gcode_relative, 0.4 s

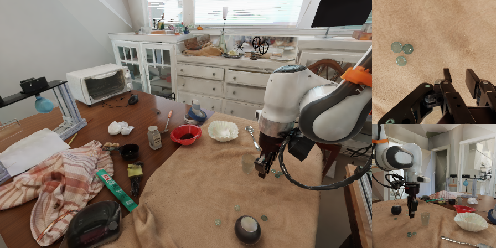R 395 26 66, -2 0 -100, 26 97 -1, 27. Camera 387 525 529, 45 -72 -52, -86 -52 -3

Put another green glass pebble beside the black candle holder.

G91 G1 X-15.9 Y-47.1 Z-7.3 A0.1 B-0.2 C-2.4 S32.2
